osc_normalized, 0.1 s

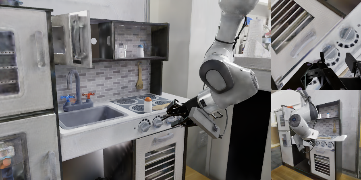R 600 -94 -26, 79 26 -56, 24 70 67, 48. Camera -2 473 273, 81 -55 -21, -56 -83 0

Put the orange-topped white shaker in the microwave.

[0.008, 0.012, 0.054, -0.096, -0.022, 0.056, -0.09]
